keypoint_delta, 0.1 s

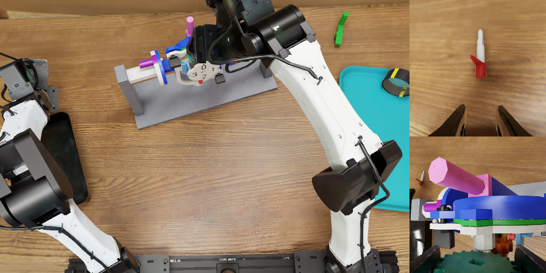R -20 618 406, -55 76 34, 83 48 27, 59. L -473 832 410, -41 77 49, 91 38 16, 25. Camera 908, -2 94 33, 100 2 0

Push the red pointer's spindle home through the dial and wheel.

R493508500519516504502496499 L500500500496498499504501501
